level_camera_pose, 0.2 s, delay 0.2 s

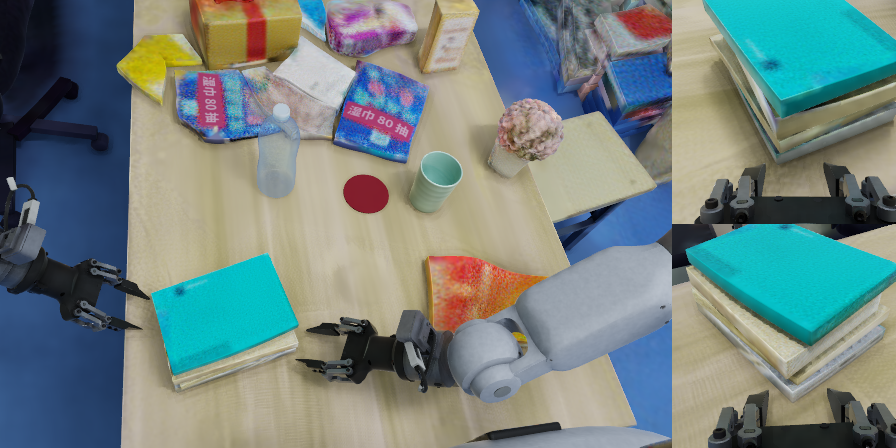R 72 837 265, -74 63 24, 31 0 95, 51. L -194 839 308, 71 70 -4, -5 0 -100, 51. Camera 872, 12 85 50, 99 -14 0
R518709316426563524531500595051 L452710327571570496495500400051

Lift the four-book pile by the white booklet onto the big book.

R516714317426563525531499595050 L455714326571570496494500400050
